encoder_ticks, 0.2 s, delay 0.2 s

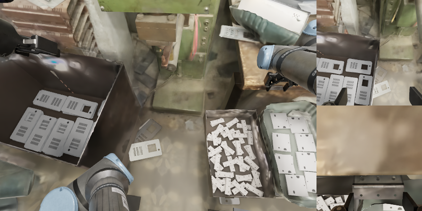R joints -88 -121 -98 -59 90 -3, 594 -417 9, -13 -1 -99, 8 -100 0, 71. L joints -43 -53 -110 -85 71 41, 371 372 425, 48 3 -88, 4 -100 -1, 87. Camera 81 -16 771, 43 15 -89, 15 -98 -9
1044,672,937,1379,3069,2011,71,1554,1443,798,1076,2855,2511,87

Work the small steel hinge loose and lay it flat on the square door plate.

1037,724,711,1831,3087,2001,31,1554,1443,798,1076,2855,2511,87
